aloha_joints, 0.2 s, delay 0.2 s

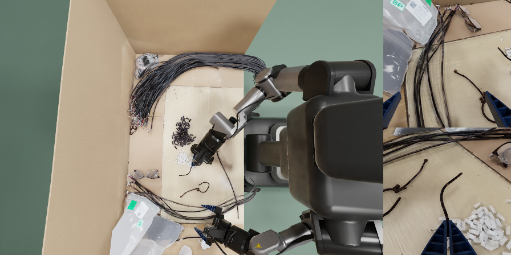R joints -19 -20 41 -91 148 -35 73, 381 70 53, 45 64 -62, 82 -58 0, 2. L joints 20 11 21 -122 -123 -56 -46, 347 304 130, 79 -24 -57, -28 -96 1, 101. Camera 405 -11 1096, -1 -10 -100, -100 -2 1
[0.353, 0.193, 0.366, -2.122, -2.154, -0.969, -0.807, 1.00, -0.329, -0.345, 0.711, -1.589, 2.579, -0.611, 1.281, 0.02]

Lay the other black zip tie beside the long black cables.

[0.353, 0.193, 0.366, -2.122, -2.154, -0.969, -0.807, 1.00, -0.440, -0.285, 0.800, -1.449, 2.485, -0.564, 1.199, 0.00]
